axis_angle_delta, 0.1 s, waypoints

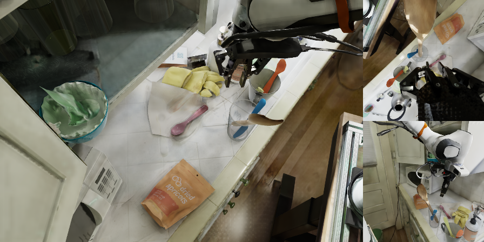R 462 -97 238, -1 26 -97, 88 45 11, 36. Camera 432 353 870, 17 -42 -89, -93 -36 0

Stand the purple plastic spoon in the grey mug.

position: 1.0 4.6 -0.4; rotation: -0.59 -0.03 0.81 20.9; gripper: 3.6
